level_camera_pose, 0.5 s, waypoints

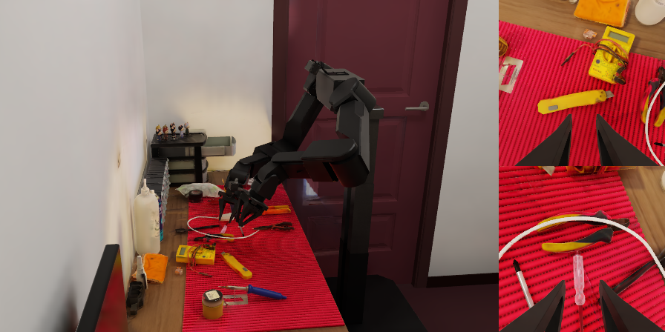R -89 806 1638, -29 80 -52, -95 -21 22, 35. L -28 705 1416, -54 82 -21, -35 1 94, 25. Camera 862, 0 34 94, 100 0 0
R478702660471580448405479522035 L493676604446582479465501594025

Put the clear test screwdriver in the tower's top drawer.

R477702660470580448405479522036 L493676603447582479465501593026
